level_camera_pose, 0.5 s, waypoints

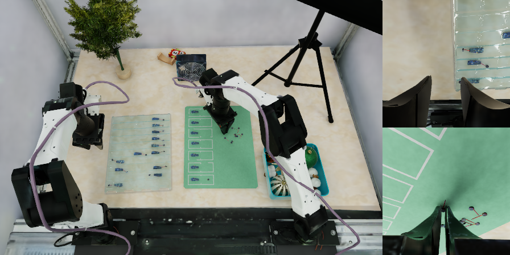R 95 942 515, -2 100 3, 85 0 53, 5. L -335 847 413, 1 97 24, 100 -1 -1, 40. Camera 959, -2 87 49, 100 2 0
R524736379498600503585500553005 L416712353501597524600499499040

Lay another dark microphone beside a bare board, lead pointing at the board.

R523725377497600503573500568000 L416712353501597524600499499039
